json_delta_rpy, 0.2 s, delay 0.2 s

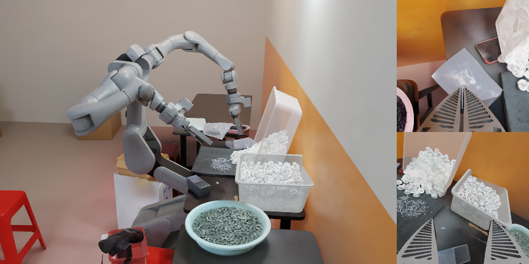R 365 -244 215, 76 6 -65, 35 -87 33, 119. L 523 318 61, 22 -13 -97, -18 -98 9, 3. Camera 492 -1764 819, -10 93 -34, 99 10 0

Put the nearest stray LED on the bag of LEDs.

{"left": {"position": {"x": -0.5, "y": -0.2, "z": -4.1}, "grip": 0.00}}
